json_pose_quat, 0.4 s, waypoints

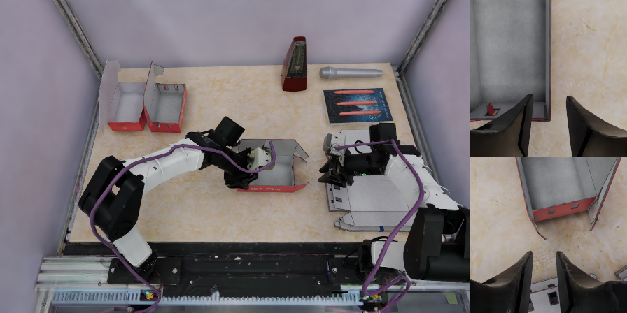R 245 -198 121, 21 82 -54, 97 -25 0, 25. L 242 17 92, -3 -63 -77, -100 2 3, 35. Camera -165 19 969, 49 3 -87, 0 -100 -4
{"right": {"position": [0.245, -0.198, 0.121], "rotation": [0.297, -0.693, -0.536, -0.380], "gripper": 0.025}, "left": {"position": [0.242, 0.017, 0.092], "rotation": [0.248, 0.663, -0.669, 0.226], "gripper": 0.035}}

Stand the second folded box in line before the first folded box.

{"right": {"gripper": 0.026}, "left": {"position": [0.244, 0.007, 0.050], "rotation": [0.249, 0.659, -0.672, 0.228], "gripper": 0.034}}
